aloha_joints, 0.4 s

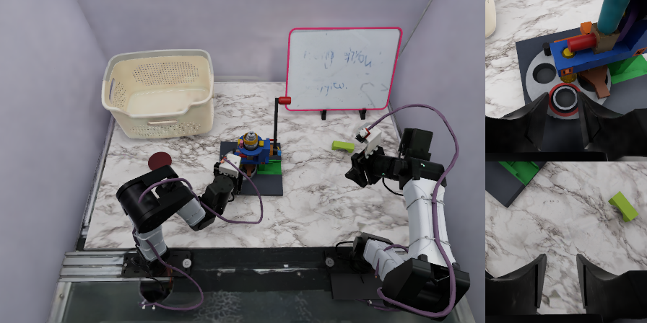R joints -16 55 49 -52 -38 -45, 233 -283 176, 57 47 -67, 64 -77 0, 41. L joints -53 101 19 64 -32 -10, 297 73 49, 91 -30 -27, -31 -95 1, 40. Camera -168 55 940, 49 -1 -87, -1 -100 1
[-0.919, 1.770, 0.339, 1.116, -0.554, -0.176, 0.44, -0.278, 0.968, 0.863, -0.904, -0.664, -0.785, 0.45]

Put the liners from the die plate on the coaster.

[-0.919, 1.768, 0.334, 1.117, -0.541, -0.182, 0.34, -0.278, 0.968, 0.863, -0.904, -0.664, -0.785, 0.46]
